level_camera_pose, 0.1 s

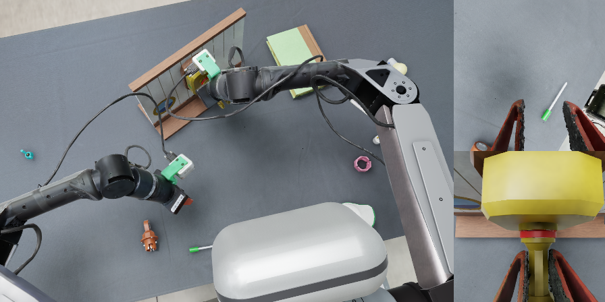R -36 834 394, -31 86 42, 78 -3 62, 14. L -103 867 122, 46 89 -3, 68 -38 -63, 29. Camera 1029, 0 96 27, 100 0 0
R491708348469586542578497562014 L474717281546589497568462437029

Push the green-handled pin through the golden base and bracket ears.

R491708348469586542578497562000 L474726269547588499554471421030
